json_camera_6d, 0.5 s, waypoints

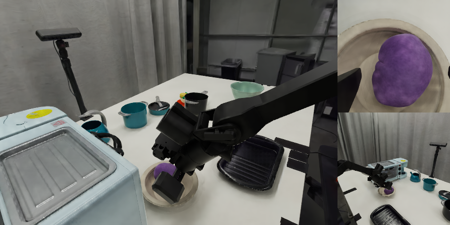R 5 157 494, -40 52 75, 47 -59 66, 86. Camera 430, -5 -89 -46
{"arm": {"position": [0.005, 0.157, 0.494], "rotation": [-0.785, -0.619, 0.009, 0.470, -0.586, 0.660], "gripper": 0.086}}

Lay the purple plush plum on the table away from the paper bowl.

{"arm": {"position": [-0.004, 0.167, 0.509], "rotation": [-0.783, -0.621, 0.009, 0.476, -0.591, 0.651], "gripper": 0.086}}
